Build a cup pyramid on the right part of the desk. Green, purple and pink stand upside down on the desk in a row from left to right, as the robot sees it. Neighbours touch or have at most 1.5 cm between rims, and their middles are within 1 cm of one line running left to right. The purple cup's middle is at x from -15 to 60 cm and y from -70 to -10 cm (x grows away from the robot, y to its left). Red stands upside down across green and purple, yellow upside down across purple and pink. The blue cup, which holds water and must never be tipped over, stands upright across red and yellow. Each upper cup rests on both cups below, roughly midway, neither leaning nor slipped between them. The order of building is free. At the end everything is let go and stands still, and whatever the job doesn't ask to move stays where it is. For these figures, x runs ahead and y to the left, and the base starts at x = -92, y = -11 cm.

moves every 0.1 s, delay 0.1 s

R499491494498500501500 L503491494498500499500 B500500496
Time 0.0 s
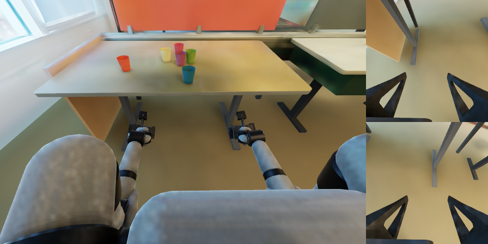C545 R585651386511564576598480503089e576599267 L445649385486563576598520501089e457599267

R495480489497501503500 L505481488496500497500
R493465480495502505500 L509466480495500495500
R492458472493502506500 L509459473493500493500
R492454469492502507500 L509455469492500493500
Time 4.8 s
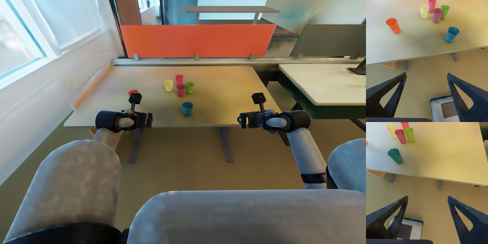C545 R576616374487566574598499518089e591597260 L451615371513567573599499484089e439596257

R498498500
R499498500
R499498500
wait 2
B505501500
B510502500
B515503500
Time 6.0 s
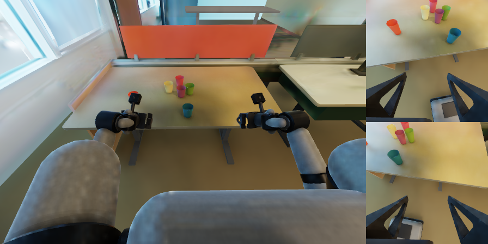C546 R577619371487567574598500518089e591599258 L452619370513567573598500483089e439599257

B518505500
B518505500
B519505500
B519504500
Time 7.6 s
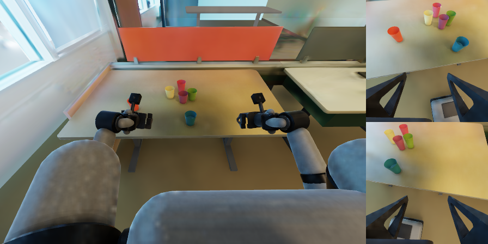C546 R577620371487567573598500518089e592600258 L452619370513567573598500483089e440599256

B519505500
B519505500
B519505500
B519505500
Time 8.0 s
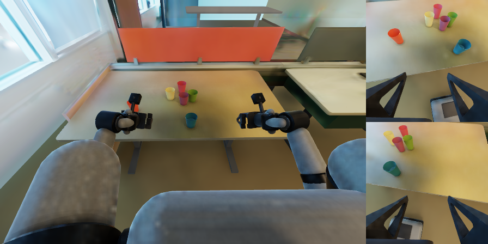C546 R577621372486567573598500519089e593601258 L452620369513567573599500483089e440601256

B518505500
B518505500
B518504500
B519504500
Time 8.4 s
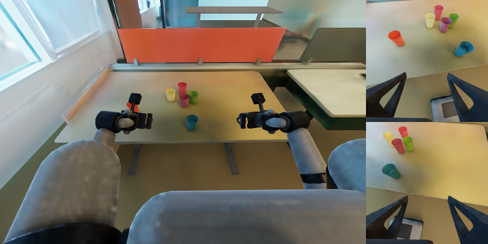C546 R576618371486567573598500519089e592599258 L451618368512567573599500484089e440598255

B519504500
B519505500
B519505500
B519505500
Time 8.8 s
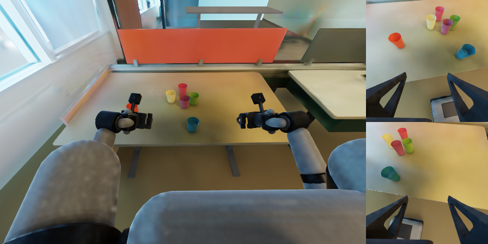C546 R576621372487567573598500518089e590601259 L450620371513567573598500483089e438600257

B519505500
B518505500
B518505500
B518505500
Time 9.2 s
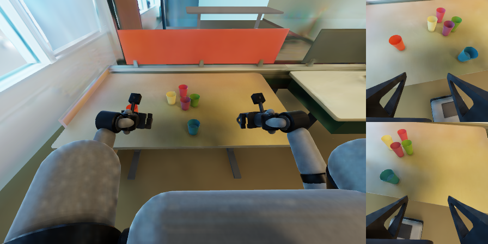C545 R577617376487567573598500518089e592597262 L452616374513567573599500483089e440596261

B519504500
B519504500
B519504500
B519505500
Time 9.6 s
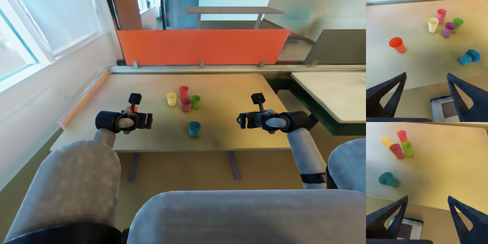C545 R576617372487567573598500518089e590597259 L450616371513567573598500483089e437596257

B519505500
B519505500
B519505500
B518505500
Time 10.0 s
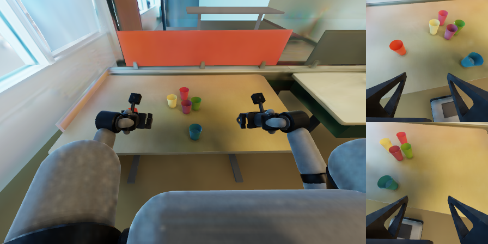C545 R575624372487567574598500518089e589604258 L449623371513567573598500482089e437603257

B518505500
B518505500
B519504500
B519504500
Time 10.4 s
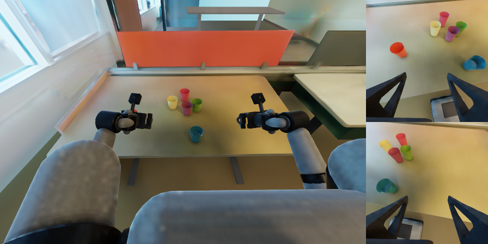C546 R577620371487567574598500517089e590600258 L451619371513567573598500482089e438599257

B519504500
B519505500
B519505500
B519505500
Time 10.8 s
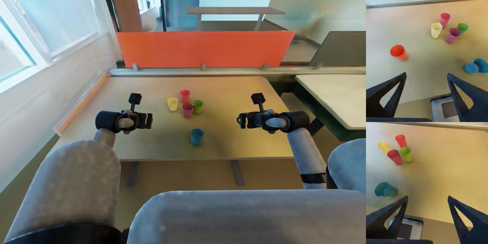C546 R578618373487567574598500518089e592599260 L452618373513567573598500482089e439598259

B519505500
B518505500
B518505500
B518505500
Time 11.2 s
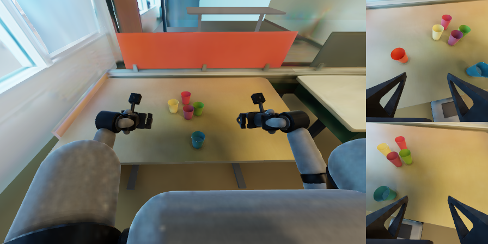C545 R576619373487567573598500518089e591599260 L451618372513567573598500483089e438599259

B519504500
B519504500
B519504500
B519505500
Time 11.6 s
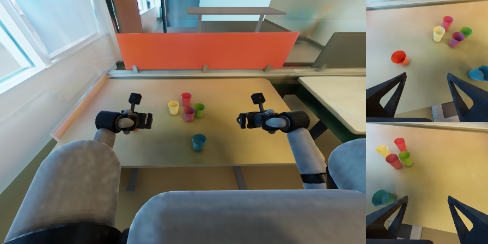C545 R583616374486567573598500519089e599596261 L458615371512567573599500484089e447596257

B519505500
B519505500
B519505500
B518505500
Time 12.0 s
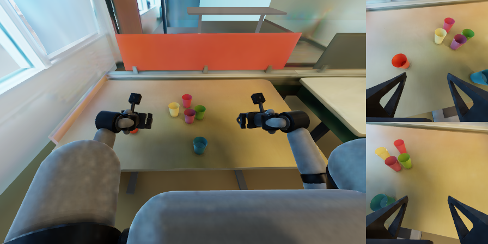C546 R579622371487567574598500518089e593602257 L453621370513567573598500482089e441601256

B518505500
B518505500
B519504500
B519504500
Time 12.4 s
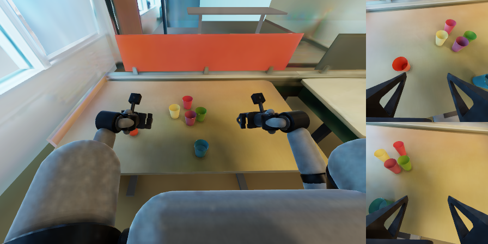C545 R576618376487567573598500518089e591598262 L451617374513567573599500483089e439598261

B519504500
B519505500
B519505500
B519505500
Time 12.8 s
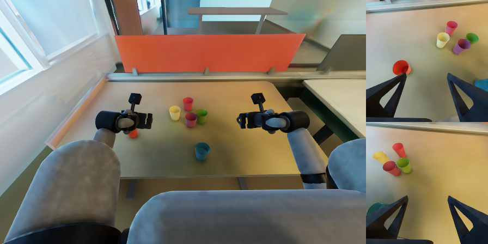C546 R577620373487567573598500518089e592600260 L451619371513567573599500483089e439599258

B519505500
B518505500
B518505500
B518504500
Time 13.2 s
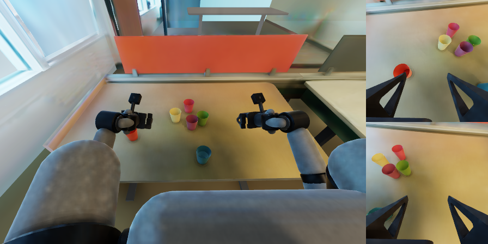C546 R580622373486567573598500519089e596602259 L455621370512567573599500484089e443602256

B519504500
B519504500
B519505500
B519505500
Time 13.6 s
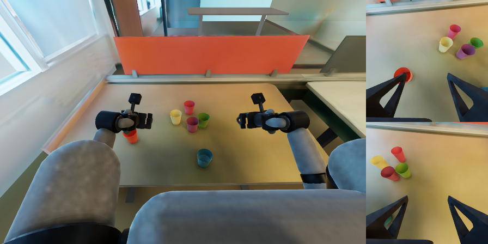C546 R578622371488567574599500517089e591602257 L452621371514567573598500481089e438601258

B519505500
B519505500
B519505500
B518505500
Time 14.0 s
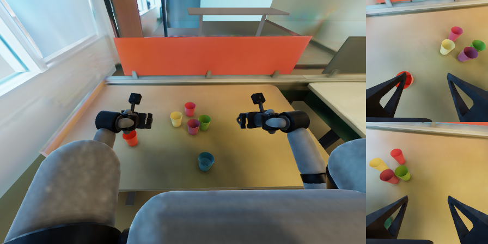C546 R579620370487567574598500518089e593600257 L453619369513567573598500482089e440599256

B518505500
B518504500
B519504500
B519504500
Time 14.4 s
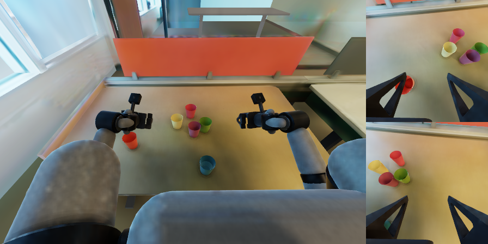C546 R574620370487567573598500518089e588601257 L448620369513567573598500483089e436600255

B519505500
B519505500
B519505500
B519505500
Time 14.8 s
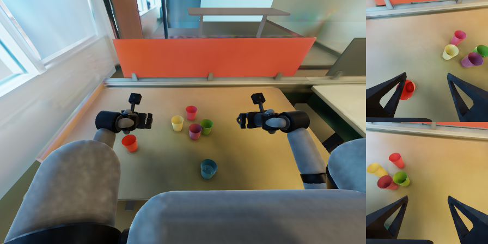C546 R574622369487567573598500518089e589602256 L449621367513567573599500483089e437601254

B519505500
B519505500
B518505500
B518504500
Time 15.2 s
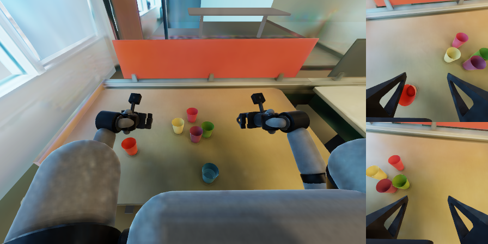C546 R577621370487567574598500517089e591601257 L452620370514567573598500482089e438600256

B518504500
B519504500
B519505500
B519505500
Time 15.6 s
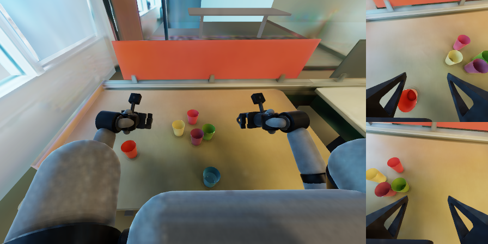C546 R575613372487567573598500518089e589594259 L449613371513567573598500483089e437593257

B519505500
B519505500
B519505500
B519505500
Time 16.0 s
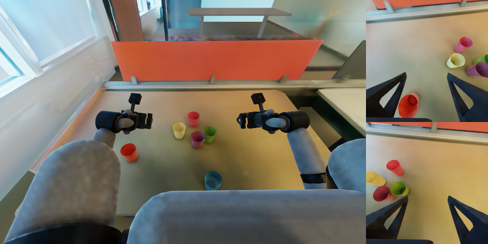C545 R576621374486567573598500519089e591601260 L450620371512567573599500484089e439600258

B518505500
B518504500
B518504500
B519504500
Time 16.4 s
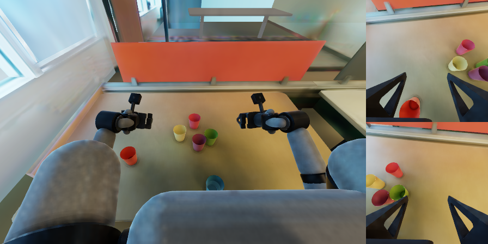C546 R578623372486567573598500519089e594604259 L452623370512567573599500484089e441603256

B519505500
B519505500
B519505500
B519505500
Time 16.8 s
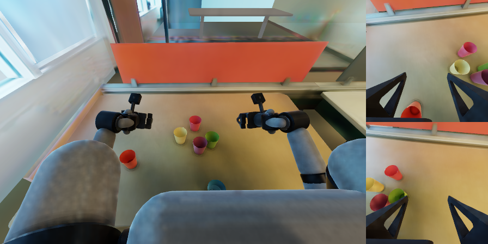C546 R577621372487567573598500518089e592601258 L452620370513567573599500483089e440600256

B519505500
B519505500
B519505500
B518504500
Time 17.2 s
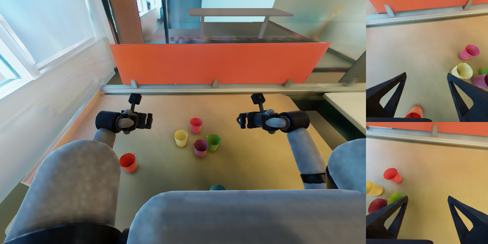C546 R576620371487567574598500517089e590600257 L450619370513567573598500482089e437599257

B518504500
B513504500
B509503500
B505502500
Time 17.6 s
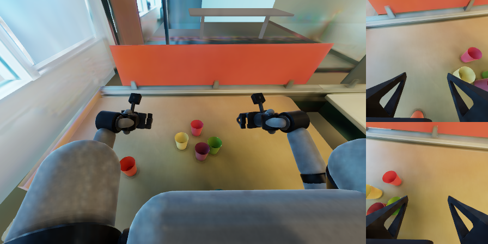C546 R579620371486567573598500519089e594600258 L453619369513567573599500483089e442600255

hold
hold
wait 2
R500498500501500504500 L504500499500502500500
R499498500501499508500 L509502498500505500500
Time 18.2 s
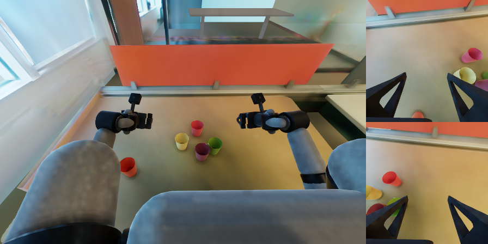C546 R578624372487567574598500518089e592604258 L452623371513567573598500482089e439603257

R498498500501498515500 L522505495499509500500
R495497500501498519500 L531508493499512501500
R497498500500498519500 L535508493500512501500
R495498500500497518500 L533507493500510501500
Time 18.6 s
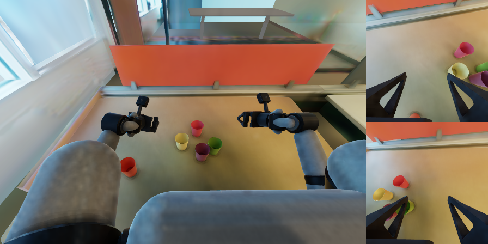C546 R577622371475563574597516520089e591605257 L460626369521568570596499472089e437602256

R497497500501498513500 L528505495500508501500
R496496500501499513500 L528505495500508501500
R495496500500498516500 L530504495500509501500
R498497500500499514500 L528504496500508501500
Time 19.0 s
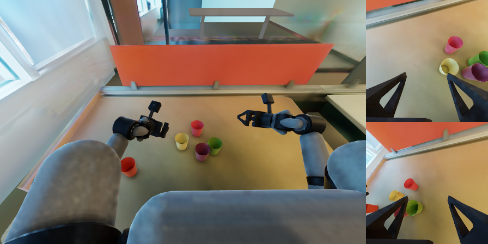C546 R575621371458555573590537523089e590606256 L474631365530569565591500459089e437601257

R498496500501499513500 L527504497500508501500
R495495500501498515500 L530506496500508501500e496491510
R498496500500498513500 L526507496500508501500e496491510
R497495501501498514500 L523506496500507502500
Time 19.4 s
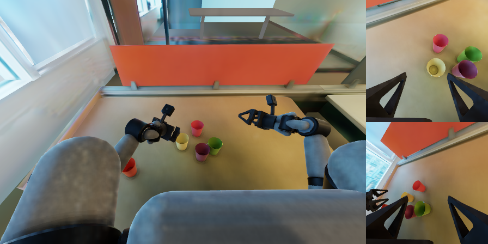C546 R575621371447546571581553525089e588606257 L488634363538570561585499448089e436599259

R497494501501499515500 L527507497500508502500
R498495501501499513500 L529507495499508500500
R497493501501498514500 L528505497500507500500
R497492501501498515500 L532504498500508500500
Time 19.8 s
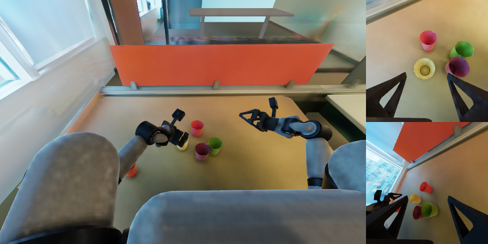C546 R574620371438535570569567527089e587607257 L498638360542572555579500439089e437598263

R498493502501499513500 L531505497500508500500
R497494501501498514500 L528504498500508500500
R497493501501498516500 L532505497500509500500
R498494501501499513500 L530504497500508500500
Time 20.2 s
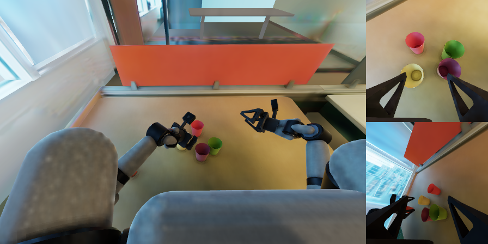C546 R573619371431522569554579529089e586607259 L510641357548573549572500430089e439598267

R498493501501499513500 L531504498500508500500
R498492501501498514500 L530504498500508500500
R499493501501498513500 L530504497500508500500
R498494501501499508500 L518500500501504500500
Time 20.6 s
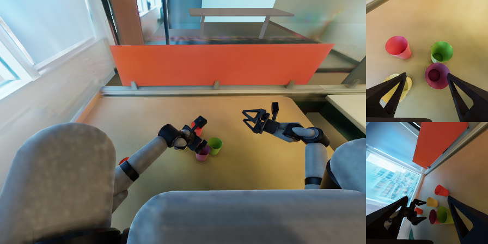C546 R572618371427511568540586530089e585607260 L520645355552573543564499423089e443598271

R498495501501499508500 L514499501501504500500
R498494500501499509500 L515501500500505500500
R499495500501499509500 L516501499500506500500
R498494501501499508500 L514499500501505500500
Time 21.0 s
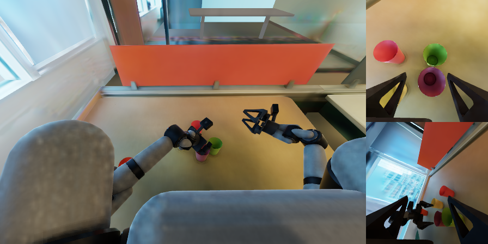C546 R572617371425501567529591531089e585607261 L528647354555574539558499419089e446597274

R499495501501499507500 L511499500501503500500
R498495501501499506500 L509500500500503500500
R498495501501499508500 L509500500500504500500
R498494501501499512500 L509499501500504500500
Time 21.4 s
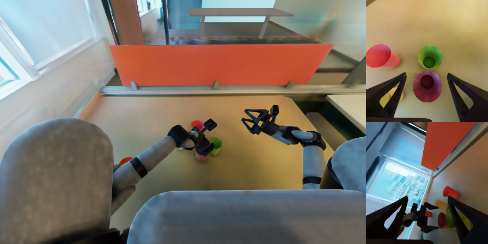C546 R572616371425495566522592531089e585607262 L531647353557574536555499416089e447597275

R497494500501498514500 L509499501500504500500
R497496500501499509500 L507498501
R498495501501499508500 L504497502
R499494501501499510500 L503498501
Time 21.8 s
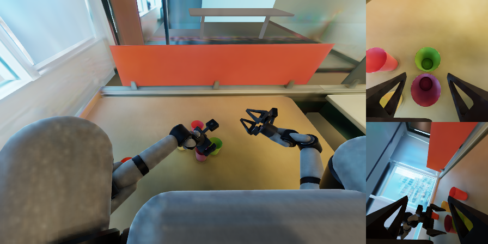C546 R572616371426485565509594532089e584606263 L533648353558574534551499414089e448596277

R499496501500499507500 L502498501
R498497501 L502498501
R498496501 L502498501
R498496500 L502498501
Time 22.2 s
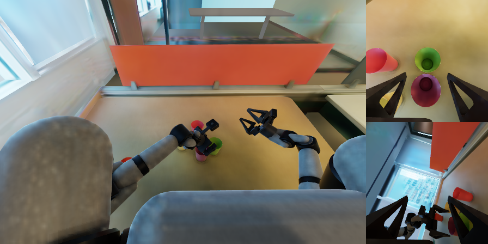C546 R572615371427479565502595532089e584606264 L534648353558574534551499414089e448596277

R498497500
R498497500
R499498500
Re504497499
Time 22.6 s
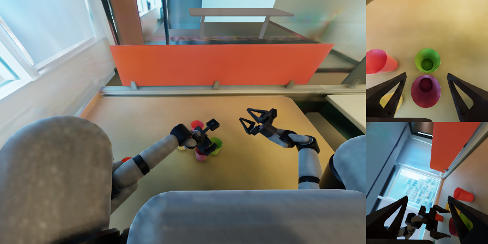C546 R571614371427479564501595532089e584606264 L534648353558574534551499414089e448596278

hold
hold
R503501501
R503501501
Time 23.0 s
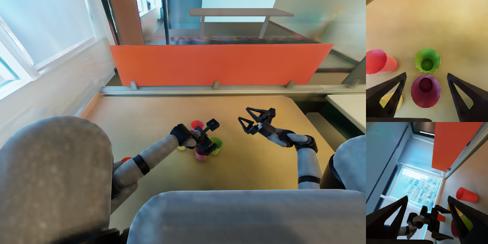C546 R570613371426476563498594533089e584606264 L534648354558574534551499414089e448596278

R502500500
hold
hold
hold
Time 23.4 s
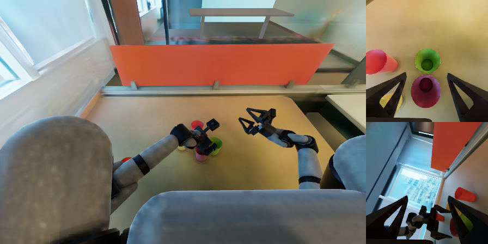C546 R570614371426478564499595533089e585606264 L534647354558574534551499414089e448596278

hold
L505504502
L510508505
L518516508
L522520511
L521520510
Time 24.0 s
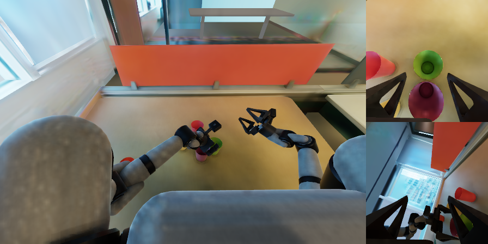C546 R571614371426478564499595533089e585606264 L538653356558574534551499414089e454597280

L519516508
L513509506
L508505504
R500499500500500500495 L504501502500500500495
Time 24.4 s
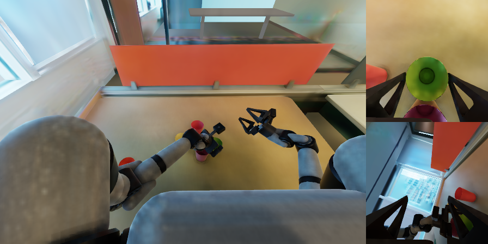C546 R571614371426478564499595533089e585606264 L544660359558574534551499414089e461598282

R500499500500500500495 L500500501500500500495
R499499500500500500490 L499498501500500500490
R500499500500500500491 L499499501500500500490
R500499500500500500495 L499499501500500500490
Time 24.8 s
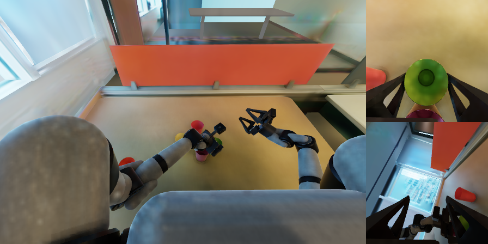C546 R571614371426478564500595533079e585606264 L545660359558574533550499414079e462598282

L499499501500499500490
L499499500500499500490
L500499500500500500495
L500499500500500500495
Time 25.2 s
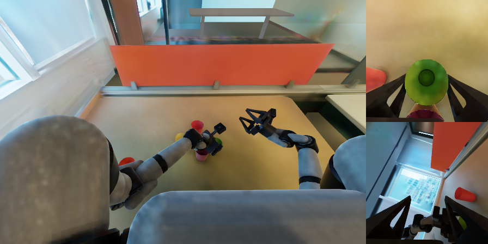C546 R571614371426478564500595532076e585606264 L545660359558574533550499414074e462598282

R500497500 L500491500500500500495
R500496500 L500482500500500500505
R500495500 L500469501500499498500
R499494500 L497463501499499497500
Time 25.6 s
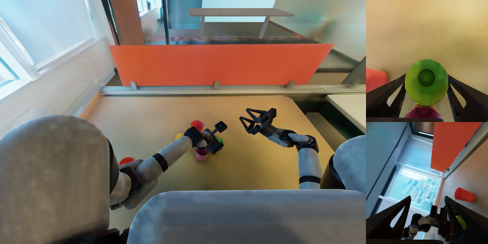C546 R571614371426478564500595533076e585606264 L546655359559574533550499413074e462598283

R499495500 L495468501
R499495500502499501500 L493468503498496493500
R498496500 L492465502495494487500
R499497500502500500500 L492475501496495490500
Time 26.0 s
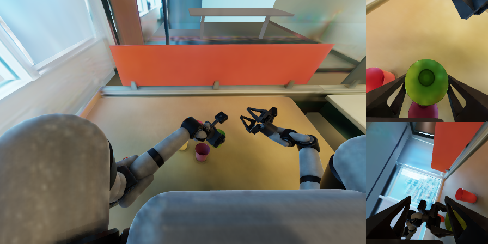C546 R571612371426477564500594534076e585606264 L545641361564569534553493415074e458597282

R496498500504500499500 L490481498494496489500
R493498499508500500500 L488475498492495484500
R488499498508499500500 L482473503493494482500
R484502498506499500500 L483478500493494482500
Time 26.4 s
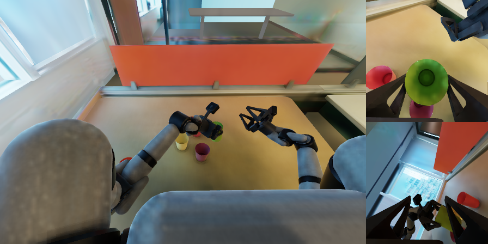C546 R570610372427472562500592540076e585606264 L541632362572560535556479420074e456599279

R480500498506499500500 L484487498492494482500
R477499499506500500500 L484489500492494482500
R474500499505500501500 L485491500493495482500
R474500499504500501500 L485489501493495481500
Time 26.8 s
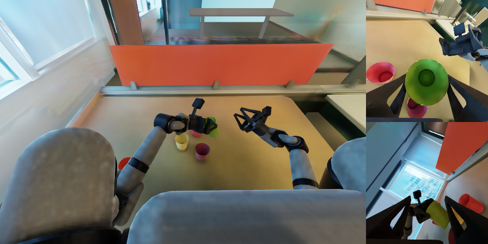C546 R562611371426468559501587549076e582608262 L533625364582542538555455430074e454604271

R475499499 L486489501493494480500
R476499499 L485488502493494481500
R475500500 L487486502494494480500
R475501500 L486486503494494480500
